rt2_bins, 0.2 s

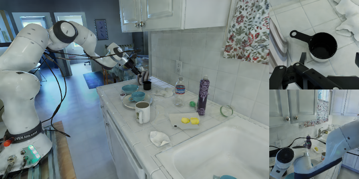R 787 255 132, 57 -32 -75, -49 -87 0, 88. Camera 157 -689 489, 47 79 -39, 84 -53 -7

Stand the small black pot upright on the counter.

0 128 128 128 128 128 128 0
